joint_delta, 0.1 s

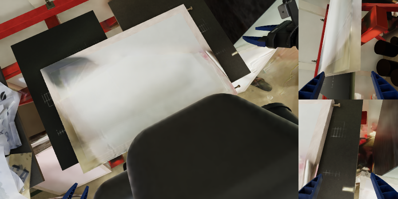R joints 36 -55 -50 -105 79 -67 58, 277 -509 129, 66 22 -72, 15 -97 -17, 71. L joints 56 32 26 -92 -41 -84 105, 75 324 45, 65 -70 -28, -45 -7 -89, 68. Camera 132 8 767, 16 -8 -98, -47 -89 0

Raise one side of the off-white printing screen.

R500500500500500500500499 L492510450530539507592499
